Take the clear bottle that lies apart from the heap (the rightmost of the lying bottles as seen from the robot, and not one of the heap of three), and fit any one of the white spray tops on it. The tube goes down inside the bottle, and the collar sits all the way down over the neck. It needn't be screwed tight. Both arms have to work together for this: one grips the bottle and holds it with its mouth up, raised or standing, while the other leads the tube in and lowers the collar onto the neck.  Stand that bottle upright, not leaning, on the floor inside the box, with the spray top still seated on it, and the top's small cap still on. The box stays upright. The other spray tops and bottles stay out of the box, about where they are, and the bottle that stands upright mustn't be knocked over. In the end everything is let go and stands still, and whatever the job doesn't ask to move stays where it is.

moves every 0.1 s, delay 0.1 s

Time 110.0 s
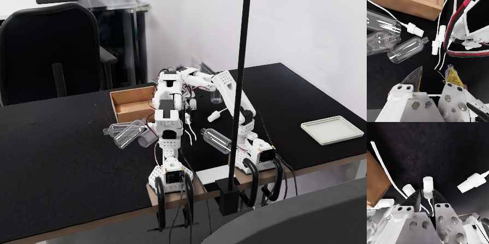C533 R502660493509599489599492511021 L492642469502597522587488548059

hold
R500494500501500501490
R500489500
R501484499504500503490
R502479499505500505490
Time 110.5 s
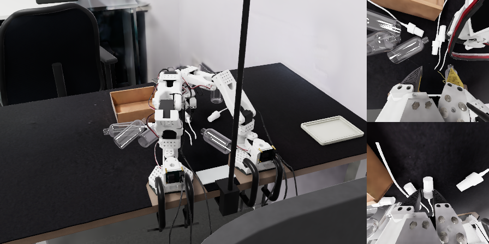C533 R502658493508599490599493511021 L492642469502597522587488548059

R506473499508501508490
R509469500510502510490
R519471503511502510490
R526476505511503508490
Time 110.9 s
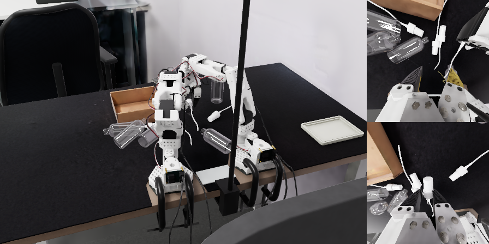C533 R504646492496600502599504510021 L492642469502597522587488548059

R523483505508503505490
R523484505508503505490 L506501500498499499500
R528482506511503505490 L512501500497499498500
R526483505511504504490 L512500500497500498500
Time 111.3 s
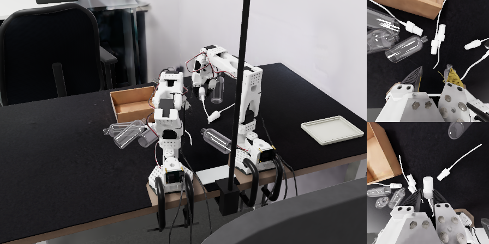C533 R514638494488598516599511507021 L494642469503598521586487549059

R526483504511505503490 L515500499496499498500
R529481505514505503490 L519501499495498498500
R525485503511505502490 L515501499495499499500
R525486502511506501490 L517501498495498499500
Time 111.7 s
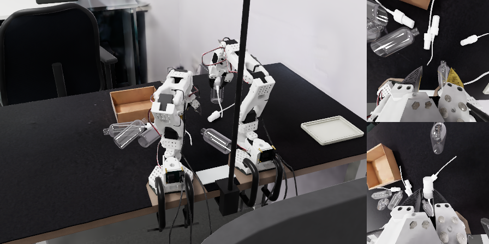C533 R524630496484593533599516504021 L501642469505599516585488552059

R528484502513507500490 L521501497494496499500
R524486501510506499490 L517501497495497500500
R520490500507505498490 L513502497496498501500
R520491500508505498490 L512502497496498501500
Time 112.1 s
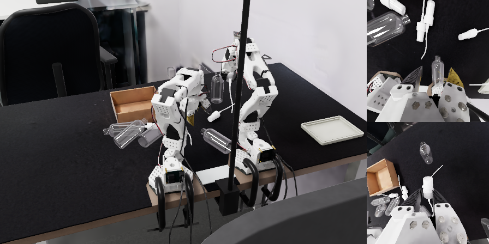C533 R533624497487587548599515499021 L508642469505599509582491557059

R518491500507505498490 L510502497497498501500
R515494500505504498490 L509502498498498501500
R511495500504503498490 L506501498
R506497500503502499490 L505501498498499501500
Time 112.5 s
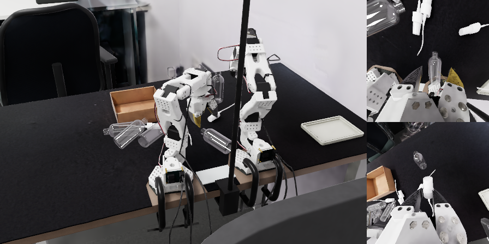C533 R539621497492582556599513495021 L512643468504600505580494560059

R504499500 L506501498498498501500
R503500499 L507502498498498501500
R503500499 L507502498
R502500500 L506502498498499501500
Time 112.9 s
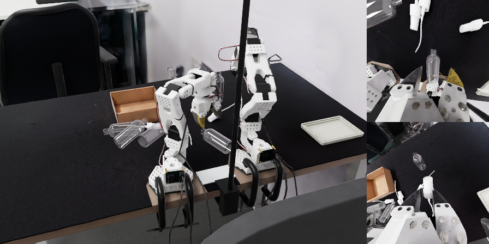C533 R539621497493582557599512495021 L515644467503600503579496562059

R502500500 L505501499
L502500499
hold
hold
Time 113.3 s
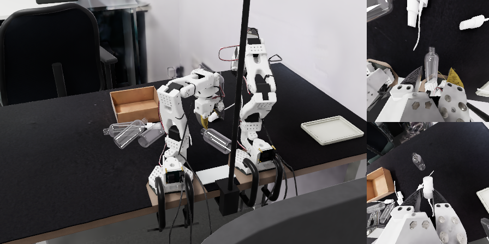C533 R540621497493582557599512494021 L516644467503600502578497562059

hold
L499502499494501504500
L499504499488502508500
L500509500490502507500
L500513501494501504500
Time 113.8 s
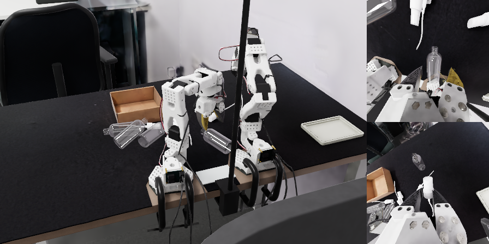C533 R540621497493582557599512494021 L516646466495599491578510562059

L500514500497501502500
L501512501
L500508500
L499508499
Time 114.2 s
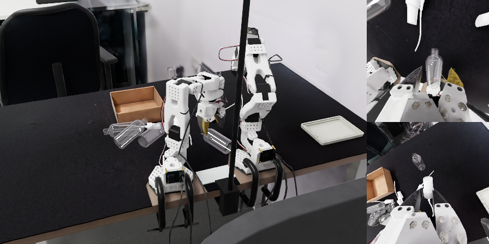C533 R540621497493582557599512494021 L516650466492599487578514561059

L499508499
L499508499
L500508499
L500508499
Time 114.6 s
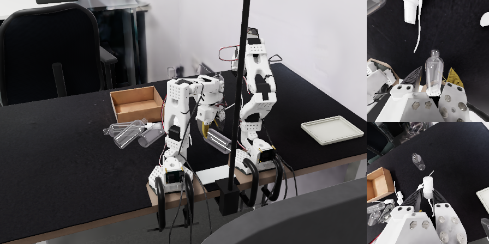C533 R540621497493582557599512494021 L516653466492599487578514561059

L499506499
L499503499500501500470
L499502499500501500470
L499502500500501500480
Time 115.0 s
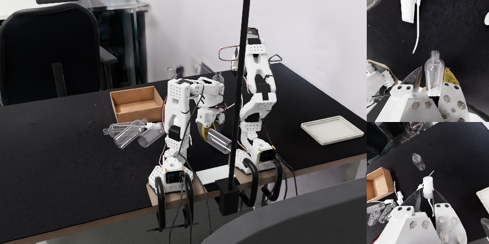C533 R540621497493582557599512494021 L516655466492599487578514561045

L500501500500501500490
L499501500500501500490
L499501500500500500490
hold
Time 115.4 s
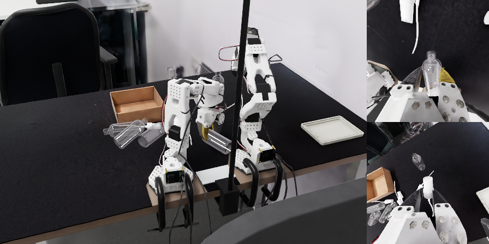C533 R540621497493582557599512494021 L516655466492599487578514560040

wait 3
R499491500503500500490 L499494501503500498490
R498483499507499501490 L499487502506501495490
R497478499510499501490 L498479504510503492490
R496477499510498501490 L499473508515503490490
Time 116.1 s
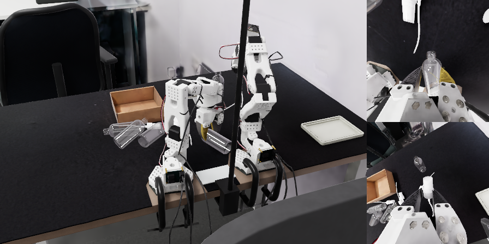C533 R540617497493578562599513495021 L516653466495600492580509559040

R495476499511497501490 L497474510516504490490
R493476499511496502490 L496476510517507491490
R491476498511495502490 L494478511517508492490
R490476498510494502490 L494480511517509494490
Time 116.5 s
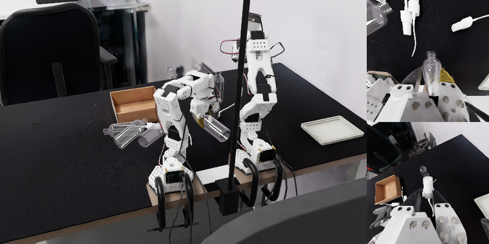C533 R539608497490568572599515500021 L514643469509599512585486550040

R490477498510494502490 L494482511517510496490
R489478498510494502490 L494483511517510497490
R488480498509493502490 L494483511518510499490
R487481498508492502490 L494484510518510500490
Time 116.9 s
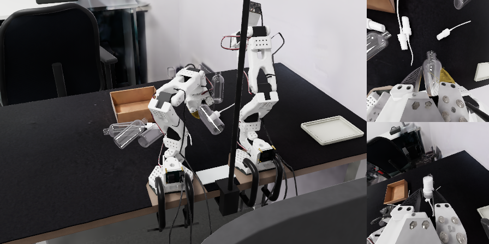C533 R535598496483556581598516510021 L512637473517593532591473531040

R487483497508492503490 L494485509518509501490
R486483497508492503490 L494485509519508501490
R485485497507491503490 L494485508519508502490
R485487497507490503490 L494486507519507503490
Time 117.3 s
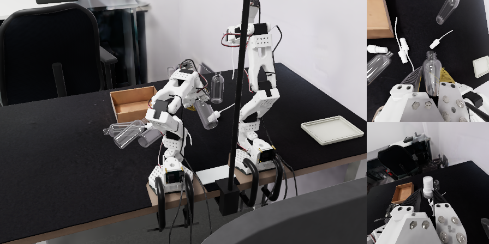C533 R530591494473545585596517522021 L510633476522584550595470509040

R483488496506490503490 L494486507519507503490
R482488497506489503490 L494486506519506504490
R481488497506489503490 L494486506520505504490
R481489496505489503490 L495487506520505505490
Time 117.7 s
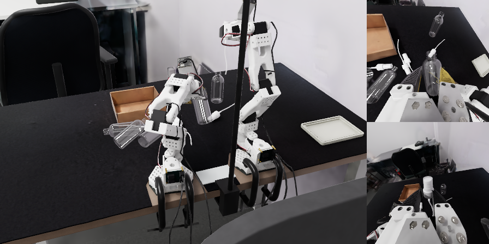C533 R524587493460538583592517536021 L508629478524570568596475491040

R481491496504489503490 L495488505519505506490
R482492496504490503490 L495488504518503505490
R487495497503493502490 L496491502512501503490
R489496498502494502490 L496492502511501503490
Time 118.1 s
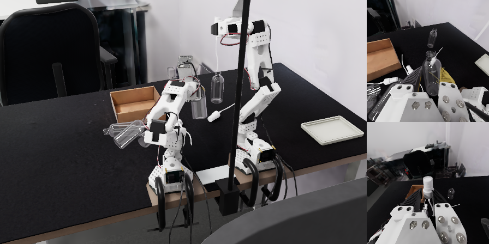C533 R518584491449532579586518548021 L507626480525554580597486480040

R488497498501494502490 L496491503513501504490
R488497498501494502490 L496491502513501503490
R491497498501495502490 L497493501509500502490
R492498498501496501490 L497493501508500502490
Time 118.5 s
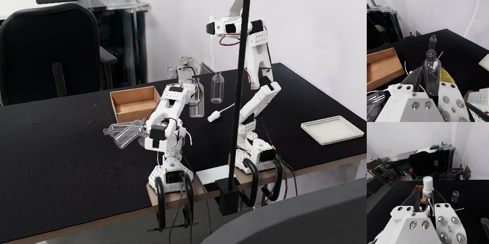C533 R515583491443530577582518554021 L506625481525544586597494476040

R491498498501495501490 L497492502510501503490
R490498498501495502490 L497491502512501504490
R490499498501495502490 L497493501511500503490
R493500498500496501490 L497494500507500501490
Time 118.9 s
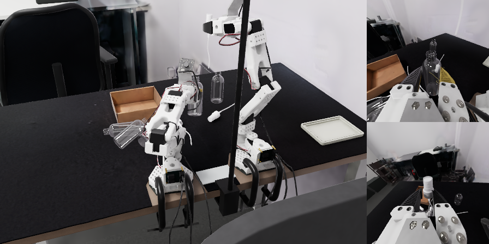C533 R512582490439527574579518558021 L505624482524535591596502473040

R496500499 L498495500503499500490
R497500499 L499494500
R497499498 L499494500
R497499499 L499495500
R497499499 L499496500
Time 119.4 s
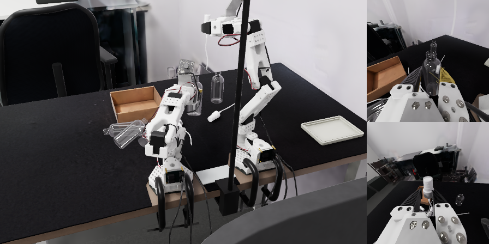C533 R511582490438527574578518560021 L505624482524533591596503473040

R498500499 L499496500
L499496500
L500497500
hold
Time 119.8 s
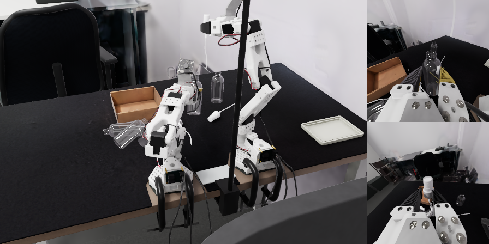C533 R511582490437527573578518560021 L505623482524531592596503474040

hold
hold
R494503502500498500490
R490506503500497501490
R489508503
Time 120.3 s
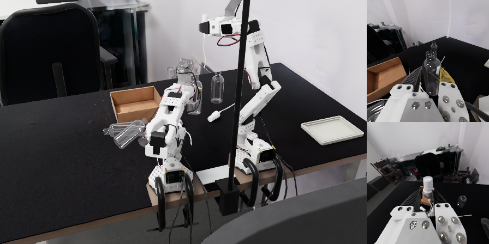C533 R509582490436527572577518562021 L505623482524531592596503474040

R493505502499498500490
R495503501
R495504501500499501490
R495506502
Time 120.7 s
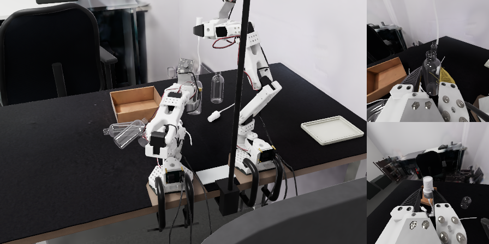C533 R505584491434527570575519564021 L505623482524531592596503474040

R496505501500499501490
R496505501
R498503500
hold
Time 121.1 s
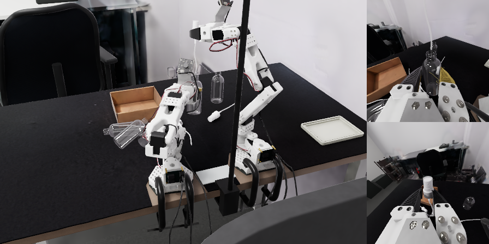C533 R503587492433528569574520564021 L505623482524531592596503474040

hold
hold
hold
hold
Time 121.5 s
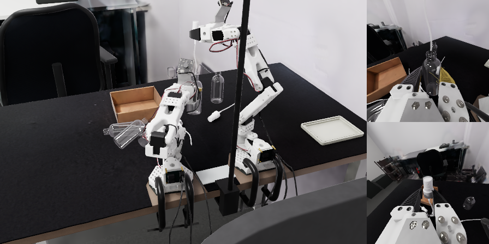C533 R503587492433527569574520564021 L505623482524531592596503474040

hold
R499502499501499501490
R499505497
R500510496501499501490
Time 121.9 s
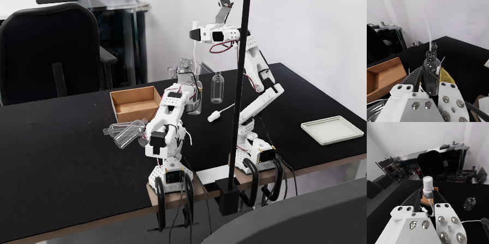C533 R503587492432526568573520565021 L505623482524531592596503474040

R500512497500499501490
R499517496500498500490
R498518495
R500519495499498499490
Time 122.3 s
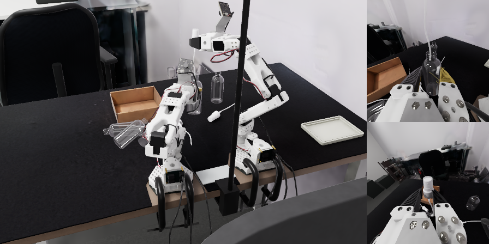C533 R503592490430524567571521567021 L505623482524531592596503474040

R502519495
R503518496
R502515498
R501512499
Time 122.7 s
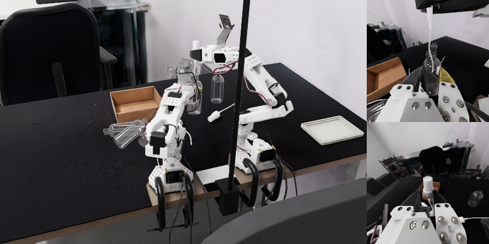C533 R503600488429525566570521568021 L505623482524531592596503474040

R501507499
R500506499
R500507500
R500508500500500500490
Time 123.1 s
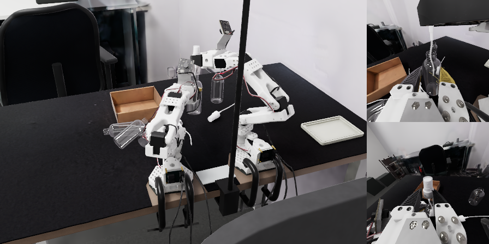C533 R504603488429525566570521568021 L505623482524531592596503474040

R500508500
R500507500
R500505500
R500502500
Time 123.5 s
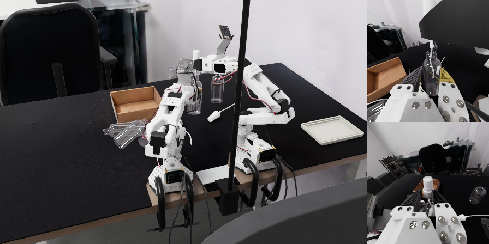C533 R504606488429525566570521568021 L505623482524531592596503474040

hold
hold
hold
R500508501498501500490
R500516502496502501490
